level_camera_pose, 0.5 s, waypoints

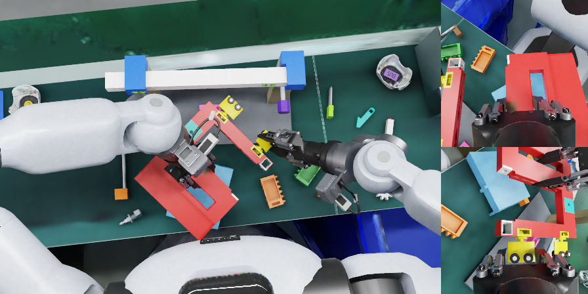R 103 1139 204, -66 69 29, -53 -70 47, 45. L -34 1135 121, 27 94 -23, -69 2 -73, 44. Camera 1273, 0 99 17, 100 0 0
R526785301434569529447430547045 L492784280527594477431502427044

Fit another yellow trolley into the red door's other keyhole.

R525784301455589510432459561000 L492784280527594478432503427000
